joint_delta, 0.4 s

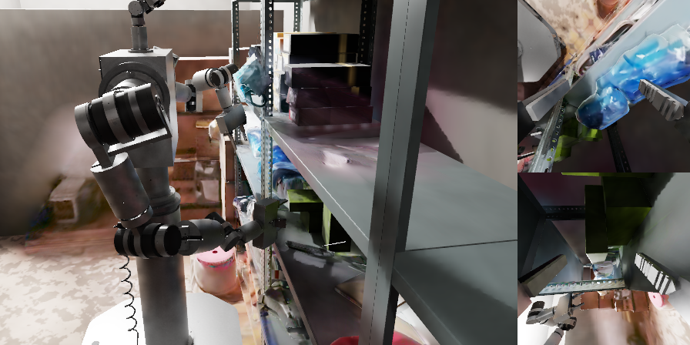R joints 106 -97 29 54 42 19 -118, 426 -24 91, 68 73 -8, -5 -6 -100, 78. L joints 28 37 -30 -117 117 -94 -15, 325 448 210, 31 1 -95, 61 77 21, 78. Camera 165 -1271 702, 13 93 -34, 99 -14 0

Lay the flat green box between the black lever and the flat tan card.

R582425460359526536542494
